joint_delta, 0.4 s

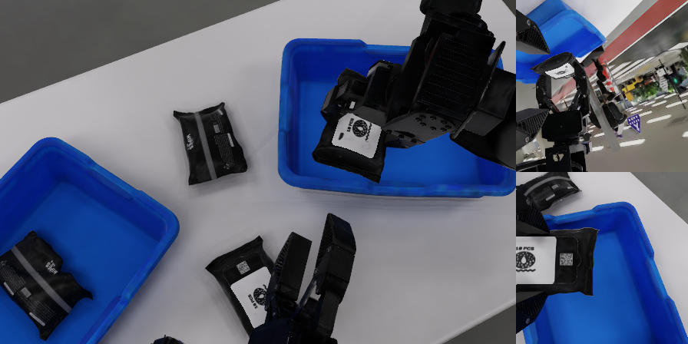R joints -37 -46 48 -104 -129 -1 -76, 505 -208 147, 35 0 -94, -66 -71 -25, 65. L joints -3 31 -59 -112 77 -16 8, 384 -82 210, 76 -64 -10, -23 -41 88, 65. Camera 214 66 810, 39 -18 -90, -42 -91 0

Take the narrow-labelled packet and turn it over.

R605441433332458424588459 L500500500500500500500499
